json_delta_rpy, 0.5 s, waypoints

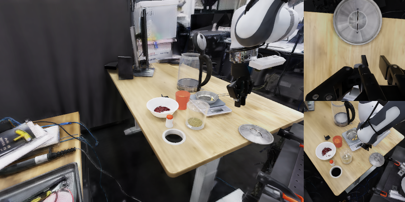R 358 -81 112, -22 6 -97, 25 97 0, 26. Camera 204 528 418, 66 -58 -49, -67 -75 -2

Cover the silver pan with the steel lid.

{"arm": {"position": {"x": -81.2, "y": -2.2, "z": -46.0}, "rotation": {"roll": -0.6, "pitch": -2.6, "yaw": -1.6}, "grip": 0.28}}
